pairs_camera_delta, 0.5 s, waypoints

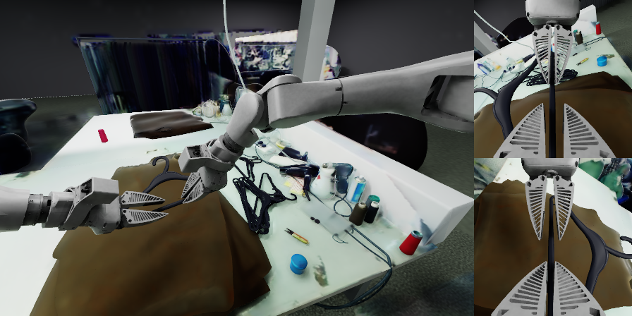R -150 119 572, -57 63 52, -39 -77 50, 10. L -221 145 550, 61 20 77, 39 77 -51, 34. Base. Camera 649, 0 -87 -50

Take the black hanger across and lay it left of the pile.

R: position x=+0 y=+0 z=+0 rotation rx=-0.2 ry=-0.1 rz=+0.2 grip=-10 | L: position x=-1 y=+1 z=+4 rotation rx=+0.5 ry=-0.4 rz=+0.1 grip=-34 | base forward=-1 left=+0 turn_left=+0.1
